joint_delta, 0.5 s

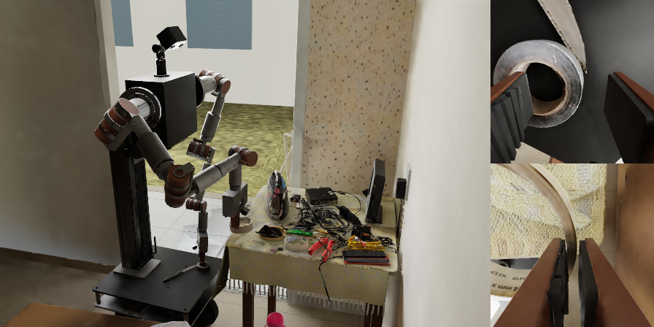R joints -40 55 36 -101 60 103 65, 391 -275 81, -1 -1 -100, -2 -100 1, 7. L joints -73 -102 149 -43 26 40 62, 41 137 -383, -2 -11 -99, -51 86 -9, 43. Camera 933 -1683 876, -32 88 -34, 94 34 0

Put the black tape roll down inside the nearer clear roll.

R500500500500500500500493 L503489481517540498527498
